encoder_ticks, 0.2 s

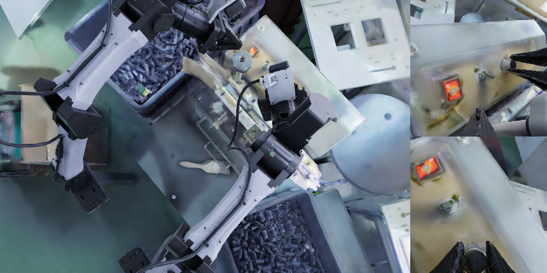R joints 13 138 145 -43 -30 -47, 598 34 331, 57 64 -51, 82 -43 38, 20. L joints 10 129 139 -57 47 4, 557 158 364, 57 -65 -50, -43 -76 49, 0. Camera 316 -47 953, 9 13 -99, 81 -59 0
2192,3617,3698,1561,1703,1518,20,2157,3516,3631,1397,2585,2088,0

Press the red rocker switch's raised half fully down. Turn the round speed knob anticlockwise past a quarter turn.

2189,3632,3711,1550,1692,1481,33,2157,3530,3635,1389,2585,2088,0
